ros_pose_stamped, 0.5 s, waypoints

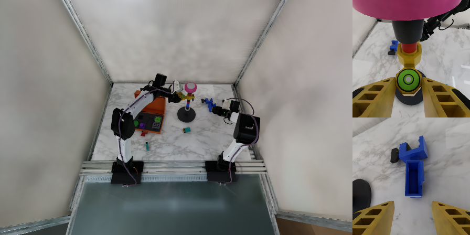R 424 -327 59, 67 37 -64, 9 -90 -43, 47. L 405 -46 245, 13 -87 -47, -99 -14 0, 32. Camera -172 13 969, 50 -2 -87, -1 -100 2
right_pose: {position: {x: 0.4237, y: -0.3273, z: 0.0589}, orientation: {x: -0.904, y: 0.041, z: -0.363, w: 0.222}}
right_gripper: {position: 0.0472}
left_pose: {position: {x: 0.4047, y: -0.0456, z: 0.2451}, orientation: {x: 0.648, y: -0.561, z: 0.390, w: 0.337}}
left_gripper: {position: 0.0316}

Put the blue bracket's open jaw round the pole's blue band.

right_pose: {position: {x: 0.4390, y: -0.3218, z: 0.0464}, orientation: {x: -0.902, y: 0.045, z: -0.373, w: 0.214}}
right_gripper: {position: 0.0484}
left_pose: {position: {x: 0.4049, y: -0.0453, z: 0.2451}, orientation: {x: 0.648, y: -0.561, z: 0.390, w: 0.337}}
left_gripper: {position: 0.0000}
